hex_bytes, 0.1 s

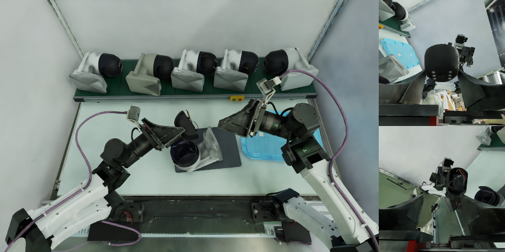R 83 568 344, -94 -8 32, 13 80 59, 86. L -45 638 359, 79 -23 57, 3 -92 -40, 73. Camera 951, -2 86 51, 100 2 0

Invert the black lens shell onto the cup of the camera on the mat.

8817BD7C37FF86471E0007FF7EF7F185B76288EA04
